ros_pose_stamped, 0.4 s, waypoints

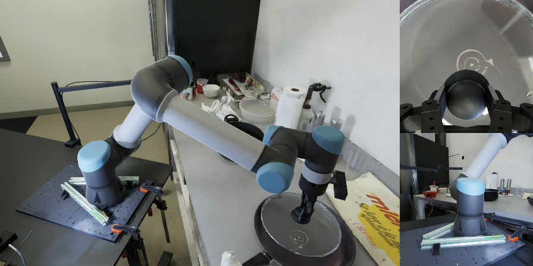R 364 -653 125, 0 -1 -100, -93 -36 0, 42. Camera -227 -762 746, 61 58 -54, 69 -72 0
pose: {position: {x: 0.3637, y: -0.6528, z: 0.1252}, orientation: {x: 0.826, y: -0.564, z: 0.004, w: 0.002}}
gripper: {position: 0.0425}

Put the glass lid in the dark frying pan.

pose: {position: {x: 0.3619, y: -0.6712, z: 0.0692}, orientation: {x: 0.821, y: -0.570, z: 0.001, w: 0.003}}
gripper: {position: 0.0023}
